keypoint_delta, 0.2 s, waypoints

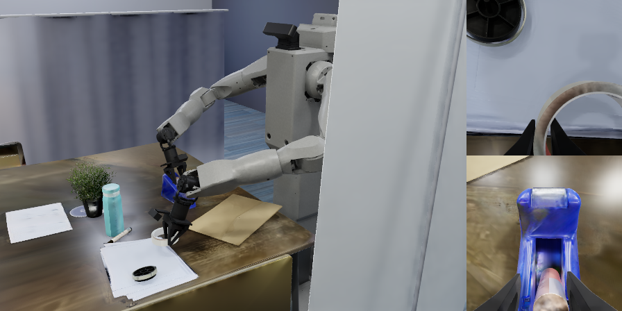R -239 798 1861, 31 88 -35, -80 4 -60, 41. L -222 820 1382, -34 91 -24, -56 0 83, 14. Base. Head 0 58. Camera 895, 0 34 94, 100 0 0

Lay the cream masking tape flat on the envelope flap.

R493480508503500502496500497 L499500502507500489491500512 B500500500 E500501
